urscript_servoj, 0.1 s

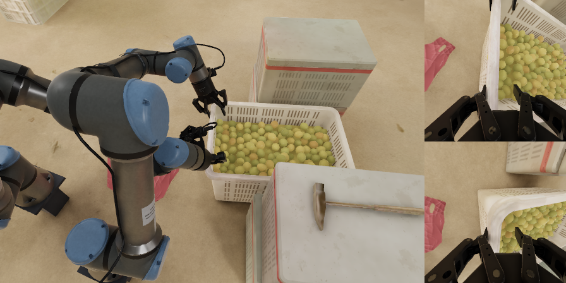R joints -80 -115 -91 -78 64 -4, 621 -217 284, -3 -49 -87, 51 -76 41, 56. L joints -152 -116 -102 -25 111 -84, 429 -332 286, 54 -8 -84, 51 -76 40, 56. Camera 42 -585 1073, 48 32 -82, 56 -83 0
servoj([-1.3902, -2.0080, -1.5944, -1.3539, 1.1218, -0.0695]) # right
rq_move(92) # right
servoj([-2.6532, -2.0317, -1.7875, -0.4363, 1.9349, -1.4625]) # left
rq_move(91) # left

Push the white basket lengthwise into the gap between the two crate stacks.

servoj([-1.3968, -2.0175, -1.5899, -1.3499, 1.1195, -0.0764]) # right
rq_move(91) # right
servoj([-2.6519, -2.0357, -1.7888, -0.4334, 1.9343, -1.4606]) # left
